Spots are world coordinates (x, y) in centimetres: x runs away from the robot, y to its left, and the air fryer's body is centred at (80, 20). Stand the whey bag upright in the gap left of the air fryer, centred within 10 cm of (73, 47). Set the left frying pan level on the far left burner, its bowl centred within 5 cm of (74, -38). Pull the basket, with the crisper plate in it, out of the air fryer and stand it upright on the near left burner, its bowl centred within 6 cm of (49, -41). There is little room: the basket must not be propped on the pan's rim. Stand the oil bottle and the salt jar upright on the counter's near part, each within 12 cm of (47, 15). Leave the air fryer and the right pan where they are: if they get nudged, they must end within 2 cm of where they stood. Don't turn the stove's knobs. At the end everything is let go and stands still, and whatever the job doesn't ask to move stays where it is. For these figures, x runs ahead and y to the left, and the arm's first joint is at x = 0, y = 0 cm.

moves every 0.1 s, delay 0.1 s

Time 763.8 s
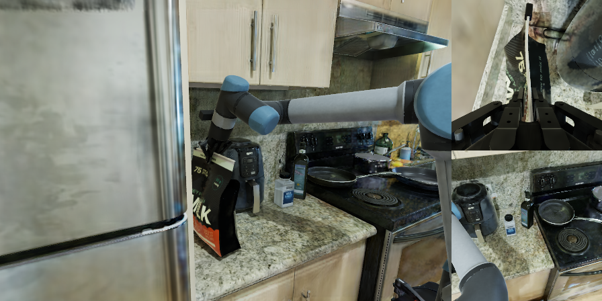C512 R484551444473587541583500555009

R462498546501507500491
R464498547500505500491
R468497545501504500491
R470498542500504500491
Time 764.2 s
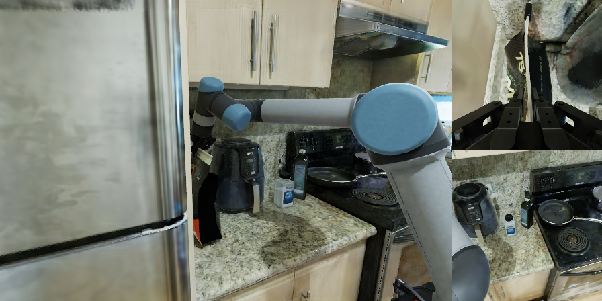C512 R469550462477587544589500546009

R479504530
R486509521
R495514509
R497513505
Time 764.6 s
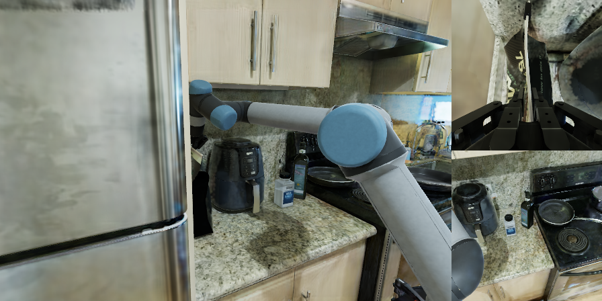C512 R463553470478587544590500544009

R500509502
R500504501
R500504500
R500504500
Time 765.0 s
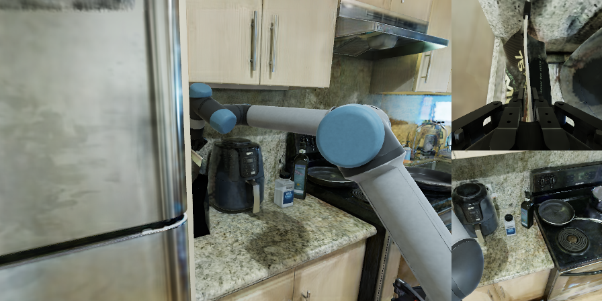C512 R463554471478587545590500544009

R500504500
R500504500
R500504500
R500504500
R500504500500500500536
R500504500500500500536
R500503500500500500536
R500502500500500500525
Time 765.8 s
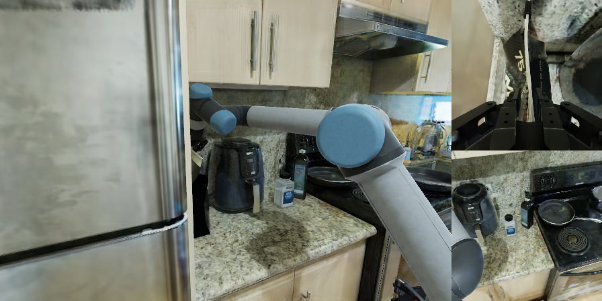C512 R463555471478587545590500544032

R500501500500500500513
hold
hold
hold
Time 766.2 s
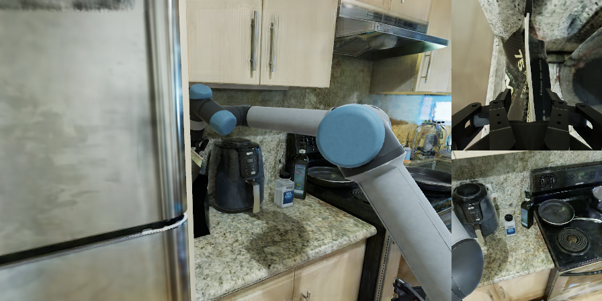C512 R463555470478587545590500544045

R505492490
R510485480
R519472463
R523465454
R528466457
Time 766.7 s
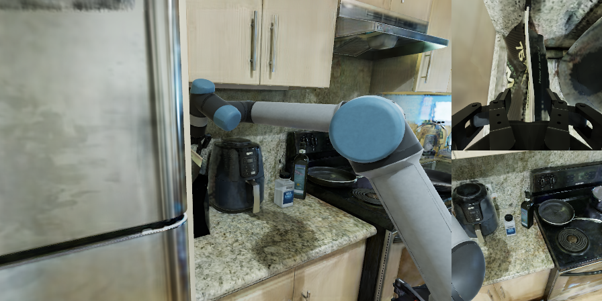C512 R468548460478587545590500544045

R530473468
R542485488499501499500
R552492501
R564497513498500499500
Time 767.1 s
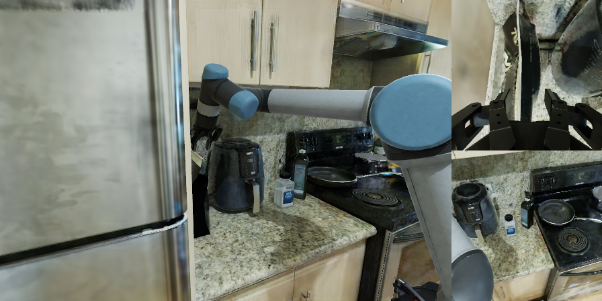C512 R482542453479587544590500544045

R570498515
R573504516498500500500
R572510516498501499500
R567523515
